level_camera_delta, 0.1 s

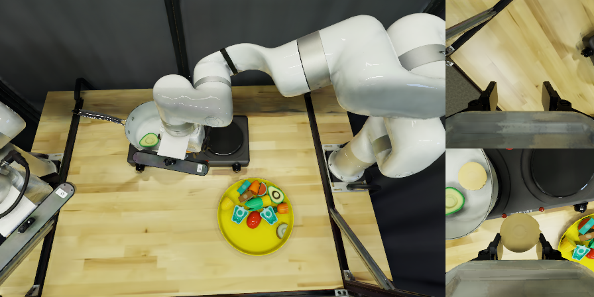R -101 692 299, -4 100 1, 98 4 -19, 48. L -395 600 111, 0 100 0, 57 0 82, 59. Camera 886, 1 91 40, 100 -1 0

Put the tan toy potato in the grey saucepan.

R450492545500497502457 L500500500500500500501
